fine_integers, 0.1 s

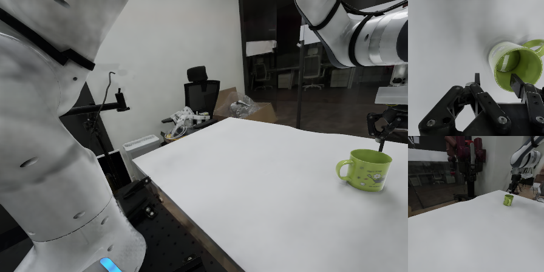R 642 -344 124, 1 0 -100, -1 100 0, 53. Camera 38 -309 399, 58 72 -38, 73 -67 -15
64246,-34430,12434,-129,31354,40,5283

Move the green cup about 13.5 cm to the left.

64041,-34135,11233,-138,31364,26,5326
